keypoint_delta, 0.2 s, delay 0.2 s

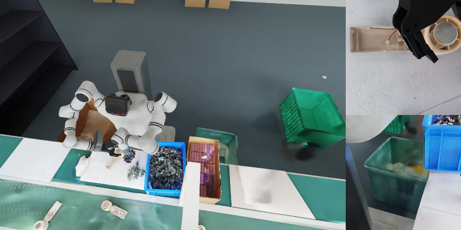R -394 1107 483, 71 69 15, 21 0 -98, 59. L -292 1098 417, 0 100 1, 53 0 85, 37. Camera 1197, 0 81 59, 100 0 0

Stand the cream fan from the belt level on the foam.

R497496499499499505501499496 L500500500481500468520500531
